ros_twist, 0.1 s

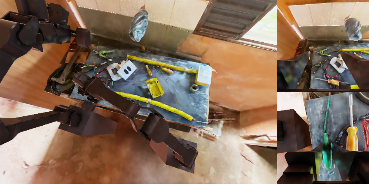R 161 233 21, 6 40 -92, 99 -14 0, 19. L 350 302 273, 76 1 -65, 0 -100 -1, 86. Camera 37 -59 645, 32 10 -94, 28 -96 0

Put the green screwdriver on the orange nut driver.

right_twist: {linear: {x: -0.001, y: 0.003, z: 0.004}, angular: {x: 0.02, y: 0.01, z: -0.03}}
right_gripper: {position: 0.038}
left_twist: {linear: {x: 0.000, y: 0.000, z: 0.000}, angular: {x: 0.00, y: 0.00, z: 0.00}}
left_gripper: {position: 0.086}
